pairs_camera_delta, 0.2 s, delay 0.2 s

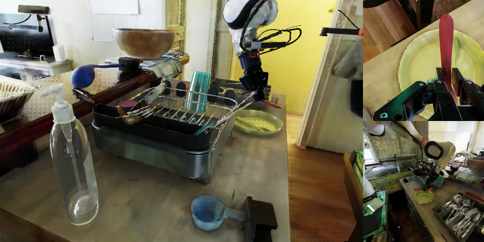R 280 -85 801, 25 97 1, -83 22 -52, 15. Camera 373, 3 -90 -44

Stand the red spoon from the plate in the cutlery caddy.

position x=-34 y=-25 z=-60 rotation rx=-5.2 ry=-17.9 rz=+9.2 grip=-14
